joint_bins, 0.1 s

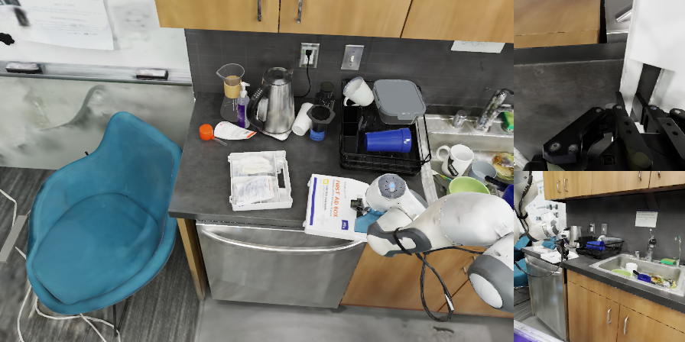R joints 44 24 -30 -127 -10 166 48, 613 132 17, 35 -14 -93, 36 93 0, 18. Camera -56 654 1208, 60 -13 -79, -21 -98 0

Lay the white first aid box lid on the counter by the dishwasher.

128 128 128 128 128 128 128 93
